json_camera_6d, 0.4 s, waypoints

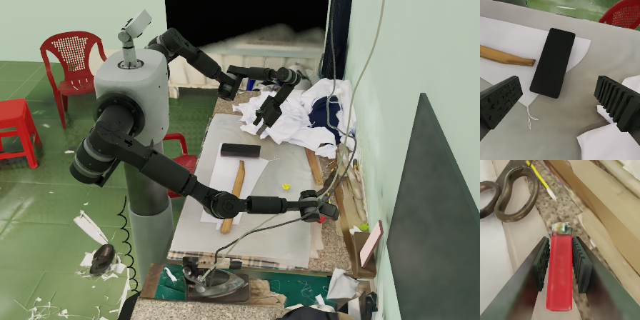R 333 213 1963, 34 33 88, 84 30 -44, 23. L 81 -149 2283, -55 73 40, -14 -56 82, 80. Camera 1297, 0 -83 -56
{"right": {"position": [0.333, 0.213, 1.963], "rotation": [0.413, -0.893, 0.176, 0.843, 0.303, -0.444], "gripper": 0.023}, "left": {"position": [0.081, -0.149, 2.283], "rotation": [-0.820, -0.395, -0.415, -0.144, -0.560, 0.816], "gripper": 0.080}}

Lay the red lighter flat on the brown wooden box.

{"right": {"position": [0.333, 0.193, 1.947], "rotation": [0.411, -0.894, 0.179, 0.846, 0.301, -0.441], "gripper": 0.000}, "left": {"position": [0.082, -0.149, 2.283], "rotation": [-0.820, -0.393, -0.416, -0.147, -0.557, 0.817], "gripper": 0.080}}
